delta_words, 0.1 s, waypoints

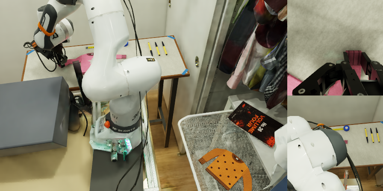R -456 950 1042, -3 100 -1, -74 -2 67, 27. Camera 932, 0 76 65, 100 0 0

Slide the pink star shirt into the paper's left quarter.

R left 47 away 1 cw 1 tipright 2 close 27
